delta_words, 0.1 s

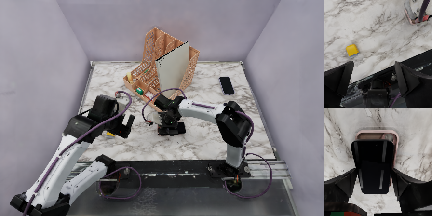R 49 816 332, -25 97 -7, -10 5 99, 72. L -186 657 277, 24 83 50, 91 0 -42, 85. Camera 851, 0 87 49, 100 0 0

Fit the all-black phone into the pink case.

R left 7 down 2 away 5 tipaway 1 tipleft 1 close 41 L right 0 tipaway 0 open 1
